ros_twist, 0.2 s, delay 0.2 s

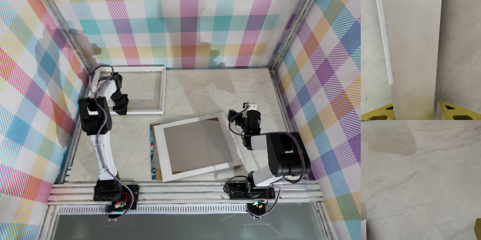R 377 -311 76, 89 -5 -45, -9 -99 -7, 93. L 440 322 18, 0 -2 -100, 100 -2 0, 27. Camera -160 -3 951, 50 1 -87, -1 -100 -2

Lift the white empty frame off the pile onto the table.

right_twist: {linear: {x: -0.078, y: 0.020, z: -0.006}, angular: {x: 0.07, y: 0.62, z: 0.25}}
right_gripper: {position: 0.085}
left_twist: {linear: {x: -0.028, y: -0.018, z: 0.019}, angular: {x: -0.03, y: 0.15, z: 0.02}}
left_gripper: {position: 0.056}
